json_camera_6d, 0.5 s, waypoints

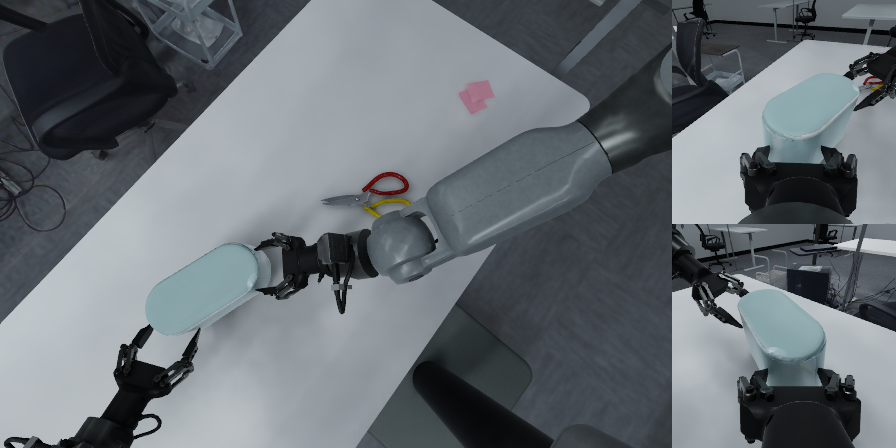R -152 88 643, -81 20 55, -10 -97 21, 76. L -296 191 619, 20 -65 74, 97 24 -5, 82. Camera 755, 0 -21 -98
{"right": {"position": [-0.152, 0.088, 0.643], "rotation": [-0.580, -0.114, -0.807, -0.097, -0.974, 0.206], "gripper": 0.076}, "left": {"position": [-0.296, 0.191, 0.619], "rotation": [0.145, -0.724, -0.674, 0.970, 0.239, -0.048], "gripper": 0.082}}

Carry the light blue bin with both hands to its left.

{"right": {"position": [-0.202, 0.144, 0.629], "rotation": [-0.571, -0.112, -0.813, -0.108, -0.972, 0.209], "gripper": 0.075}, "left": {"position": [-0.336, 0.239, 0.608], "rotation": [0.146, -0.718, -0.680, 0.966, 0.252, -0.058], "gripper": 0.080}}
